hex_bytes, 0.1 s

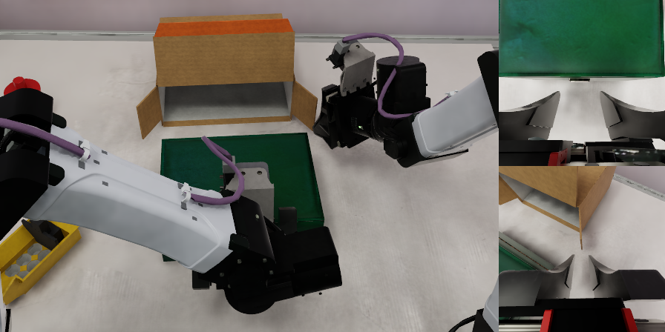R 132 641 683, -53 42 74, 81 0 58, 29. L -4 654 421, -6 62 78, 100 0 8, 81. Camera 699, 1 74 67, 100 -1 0

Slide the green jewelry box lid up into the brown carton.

7F97E382E8417DF7EDA44800800800800800800015
